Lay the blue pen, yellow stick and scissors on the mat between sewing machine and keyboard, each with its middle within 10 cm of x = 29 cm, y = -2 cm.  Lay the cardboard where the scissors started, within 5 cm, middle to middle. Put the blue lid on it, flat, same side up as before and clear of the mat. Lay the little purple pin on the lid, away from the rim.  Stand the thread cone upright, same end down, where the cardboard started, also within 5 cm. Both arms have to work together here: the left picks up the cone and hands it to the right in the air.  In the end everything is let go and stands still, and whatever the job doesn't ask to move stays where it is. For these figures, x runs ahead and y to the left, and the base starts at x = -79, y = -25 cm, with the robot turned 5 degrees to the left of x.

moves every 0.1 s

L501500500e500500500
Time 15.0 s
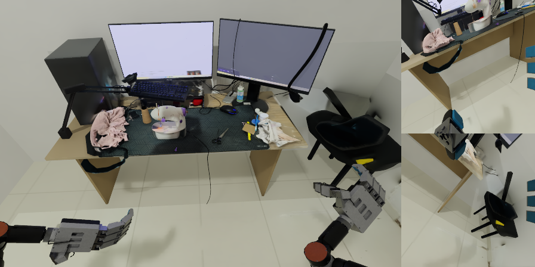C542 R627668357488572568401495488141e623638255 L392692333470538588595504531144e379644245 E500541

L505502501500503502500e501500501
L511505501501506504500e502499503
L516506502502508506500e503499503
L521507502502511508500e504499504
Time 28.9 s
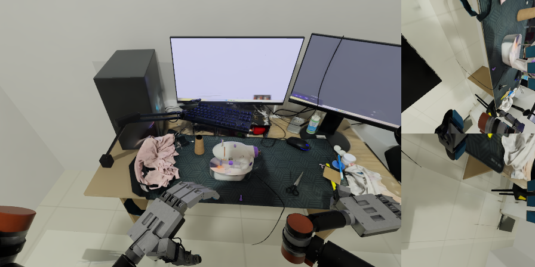C541 R630664323510599497409511540141e607634257 L494645302542591501509495599145e380621277 E500541

B516513504
B516513504
B516513504
B516513505
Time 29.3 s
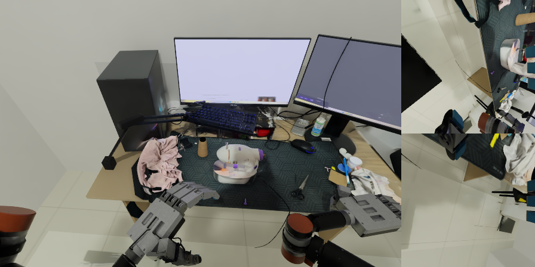C541 R627663323510599497410511543141e603632257 L491644305542591500512495599145e377620284 E500541

B516514504
B516514504
B516514504
B516513504
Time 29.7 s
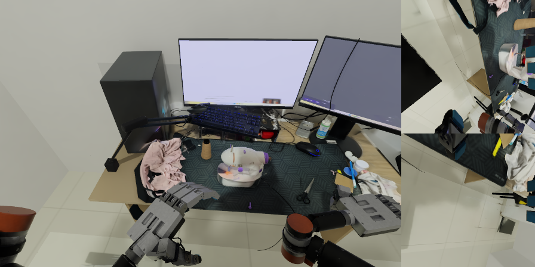C541 R630665325510599497410511542141e607634259 L495646305542591500511495599145e380622282 E500541

B517513504
B517513504
B517513505
B516513504
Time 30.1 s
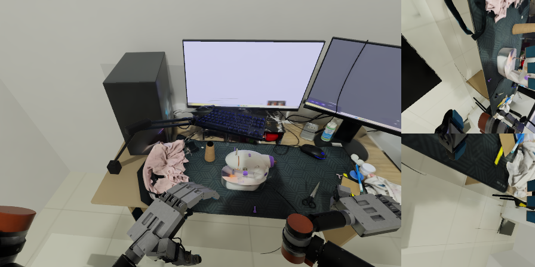C542 R626669326510599497409511541141e603639259 L490650305542591500510495599145e376626282 E500541

B516513504
B516513504
B516513504
B516513504
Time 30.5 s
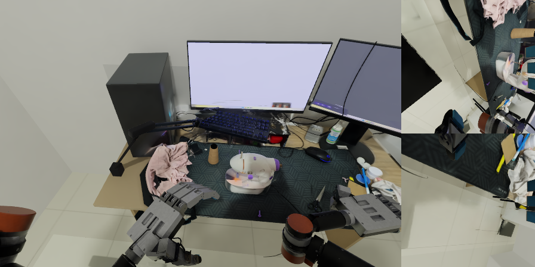C542 R630666326510599497409511541141e607635259 L494647305542591500510495599145e380623281 E500541

B516513504
B516513504
B516513504
B517513504
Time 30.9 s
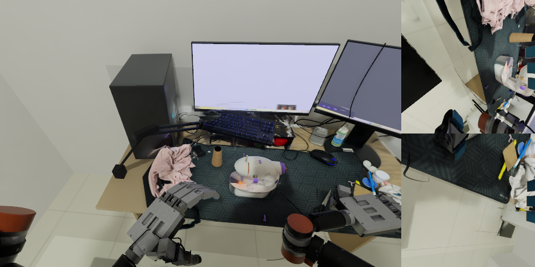C541 R628665324510599497410511541141e605634258 L493646304542591500510495599145e378622281 E500541

B517513504
B517514504
B516514505
B516514504
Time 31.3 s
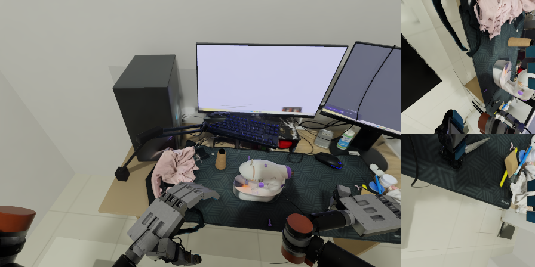C541 R631666327510599497410511541141e608635260 L495647307542591500510495599145e381622283 E500541

B516513504
B516513504
B516513504
B516513504
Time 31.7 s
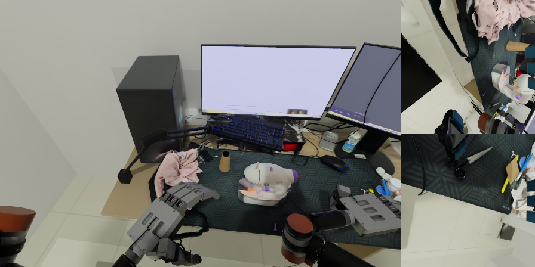C542 R627668323510599497410511542141e604638257 L491649304542591500511495599145e377625281 E500541

B517513504
B517513505
B513510504
B509507502
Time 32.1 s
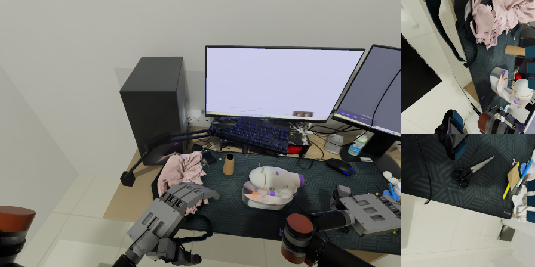C541 R624664324510599497410511542141e600634258 L488645305542591500511495599145e374621283 E500541

B505504502
hold
hold
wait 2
R499504499500500500479
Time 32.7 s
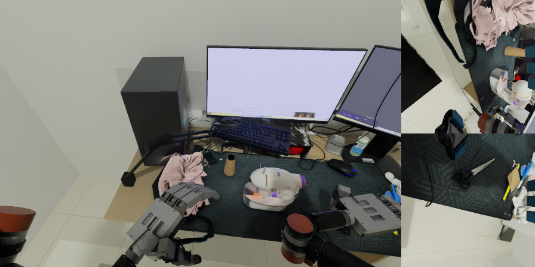C542 R630667324510599497410511542129e606636258 L494647305542591500511495599145e380623283 E500541

R498508499500500500479
R498508499500500500505
R498507499500500499481
R498507499500500499480
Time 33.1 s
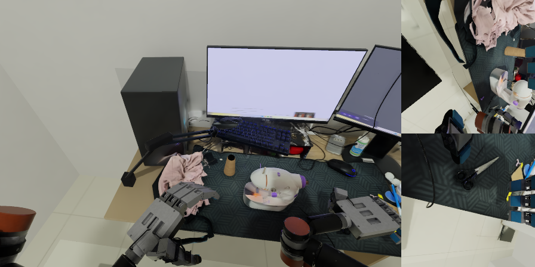C542 R629670324511599497410511542097e604636258 L494647305542591500511495599145e380623283 E500541

R498507499
R499506499
R499505499500501500480
R499504500500501500480
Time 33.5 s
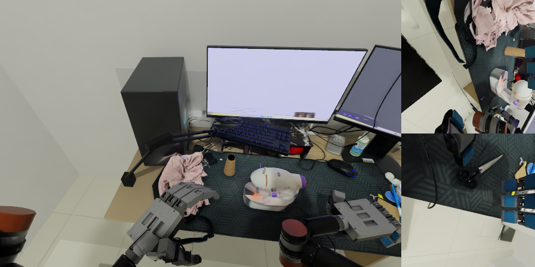C542 R628673324511599497410511543075e603636257 L494647305542591500511495599145e380623283 E500541

R499504500
R499504499
R499504499
R499503500
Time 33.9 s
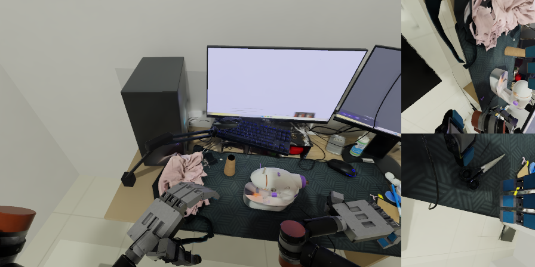C542 R628674324511599497410511543073e602636257 L494647305542591500511495599145e380623283 E500541

R499502500
R500502500500500500480
R500502500500500500480
R499502500
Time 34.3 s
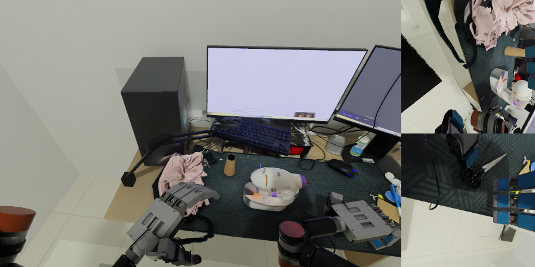C542 R628675324511599497410511543051e602636257 L494647305542591500511495599145e380623283 E500541

R499502500
R500502499
R500502499
R499503500
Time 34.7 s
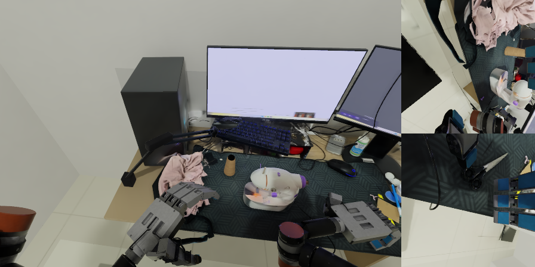C542 R628676323511599497410511543052e601636257 L494647305542591500511495599145e380623283 E500541

R499503500
hold
R500502500
R499503500
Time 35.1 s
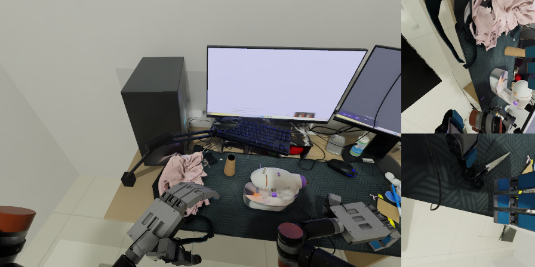C542 R627677323511599497410511543052e601636257 L494647305542591500511495599145e380623283 E500541

Re504499503
Re505499503
hold
hold
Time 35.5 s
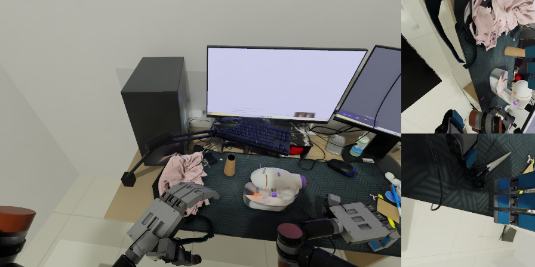C542 R627678323511599497410511543052e601635258 L494647305542591500511495599145e380623283 E500541

hold
hold
hold
R500503500
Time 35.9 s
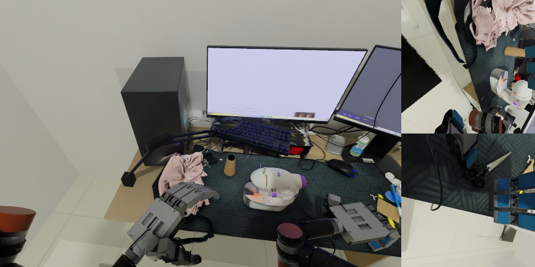C542 R627678323511599497410511543052e601635258 L494647305542591500511495599145e380623283 E500541

R500506500
R500506499
R500506500
R500506500
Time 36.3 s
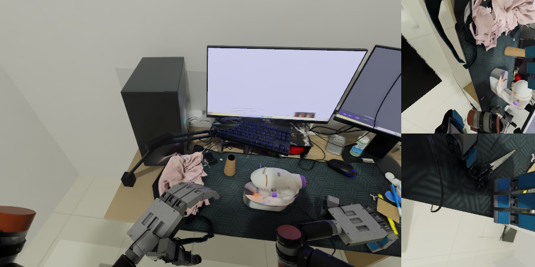C542 R627681323511599497410511543052e600635258 L494647305542591500511495599145e380623283 E500541

R500506500
R500505500500500500494
R500503499499500500494
R500502499499500500491
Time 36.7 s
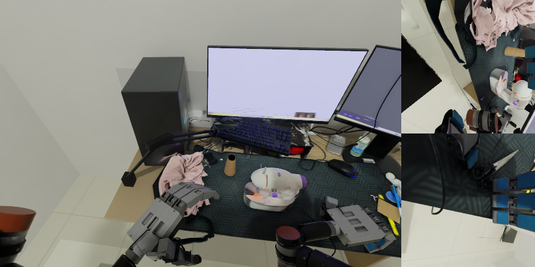C542 R627682324511599498410511542045e599635258 L494647305542591500511495599145e380623283 E500541

R500502499500500500494
R500501500500500500494
R500501500500500500494e504499504
R500500499e505499503
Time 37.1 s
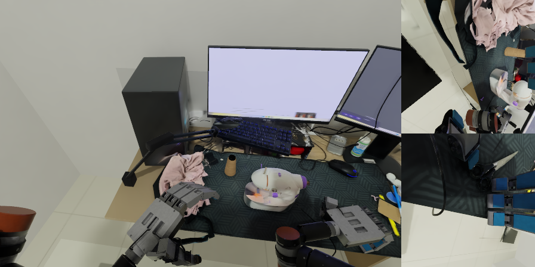C542 R627682324511599498410511543035e600635259 L494647305542591500511495599145e380623283 E500541

R501498500
R497499502499495500500
R497499504499492500500
R498500503500493500500
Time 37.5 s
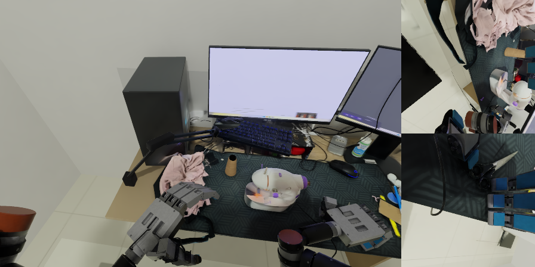C542 R626682325511599498407511536035e603636257 L494647305542591500511495599145e380623283 E500541

R498501502500494500500
R498500502500494500500
R498500503500494500500
R499501502500495500500
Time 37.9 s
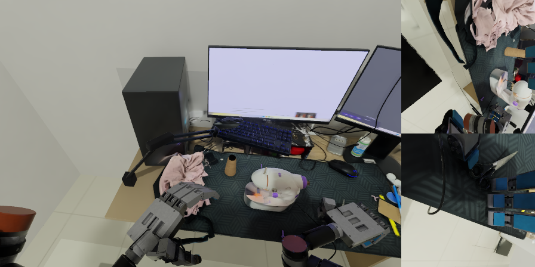C542 R626682326511599499405511528035e606637254 L494647305542591500511495599145e380623283 E500541

R499500501500496500500
R498500502500496500500
R499500502500496500500
R499500501500496500500
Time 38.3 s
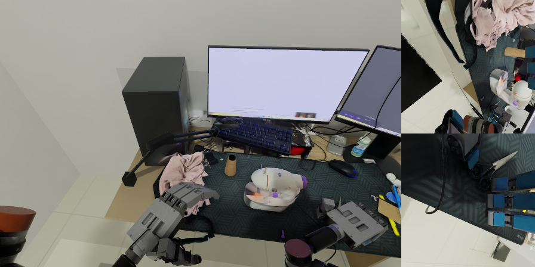C542 R625682327511599500403511521035e609638252 L494647305542591500511495599145e380623283 E500541

R499500502500496500500
R499500502500497500500e508499501
R499500501500497500500e508499501
R499500502500496499500
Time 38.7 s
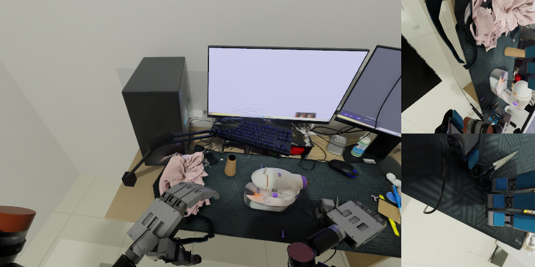C542 R624682328511599501402511516035e612638252 L494647305542591500511495599145e380623283 E500541

R499500502500496500500
R499500501500496500500
R499500501500497500500
R499500502499497500500
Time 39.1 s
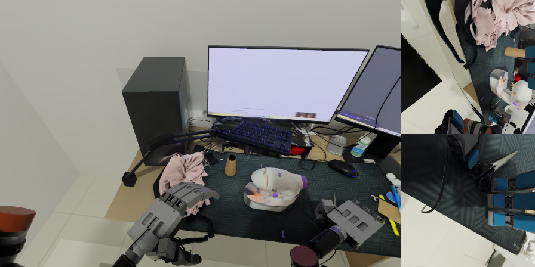C542 R624682328511599501401511510035e615638250 L494647305542591500511495599145e380623283 E500541

hold
hold
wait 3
R498501503500494500500
R497501505500489500500
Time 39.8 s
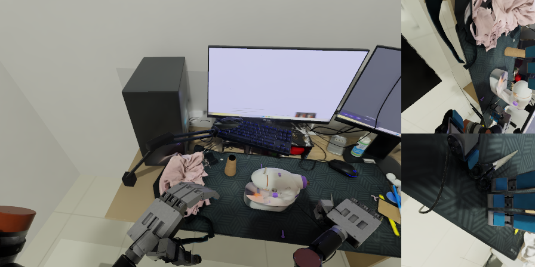C542 R623682330511599502401511503035e618638249 L494647305542591500511495599145e380623283 E500541

R498501505500488500500
R497501505500488500500
R497501506500489500500
R498500507500489500500
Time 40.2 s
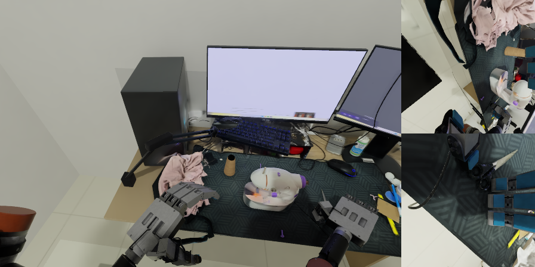C542 R622682332510599504401511487035e625637246 L494647305542591500511495599145e380623283 E500541

R497500507500488500500
R498500506500489499500
R498500506500489499500
R497501508500489500500
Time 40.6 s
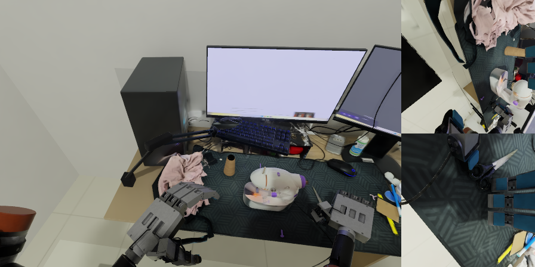C542 R620682336510599506406511468035e635635244 L494647305542591500511495599145e380623283 E500541

R497501508500489500500
R497500508500488500500
R498500508500489500500
R498500508500489499500
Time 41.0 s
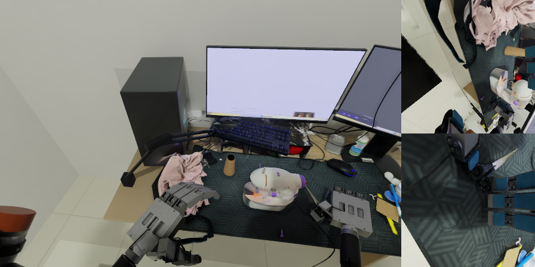C542 R618682339508599507412511454035e642632244 L494647305542591500511495599145e380623283 E500541

R497500509500489499500
R497500509500489499500
R500500500500500500500 B500500500
R500500500500500500500
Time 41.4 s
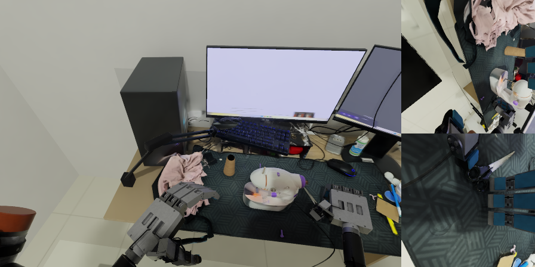C542 R617682341508599509416511446034e646631244 L494647305542591500511495599145e380623283 E500541

hold
hold
hold
hold
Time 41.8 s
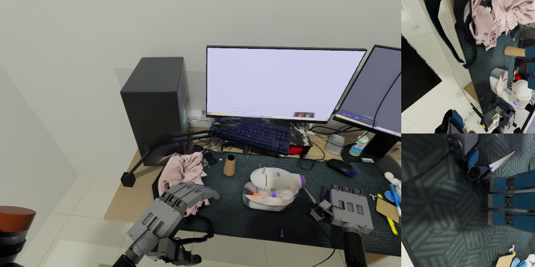C542 R617682341508599508417511446034e646631244 L494647305542591500511495599145e380623283 E500541

R501496498500500500518
R501493496500500500518
R501495496500506500511
R501498496500512500505
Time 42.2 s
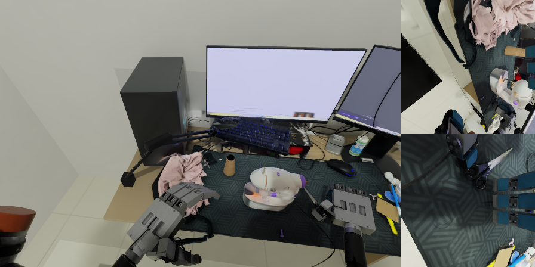C542 R618680339509599508415512449050e645631243 L494647305542591500511495599145e380623283 E500541

R499500496500514501505
R499500496500514501500
R499500496500513501505
R498500496500513501500
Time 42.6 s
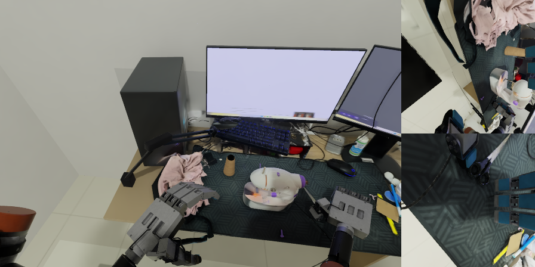C542 R618680337510599505405511471055e632636246 L494647305542591500511495599145e380623283 E500541

R499500496500514500500
R499500496500514500500
R499502498500507500500
R499505501
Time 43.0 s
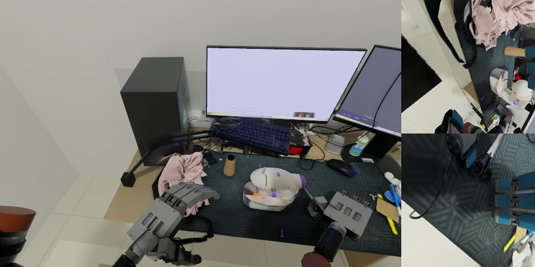C542 R618681336511599504402511486056e623637249 L494647305542591500511495599145e380623283 E500541

R500505500500500500495
R500503500500500500495
R500502500500500500491
R500501500499500500495
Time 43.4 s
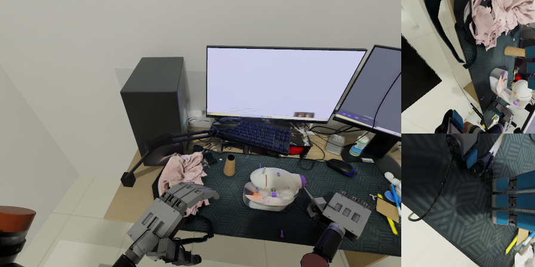C542 R618682336511599504402511486046e623637249 L494647305542591500511495599145e380623283 E500541

R500501500499500500495
R500501500500500500494
R500500500
R501498500
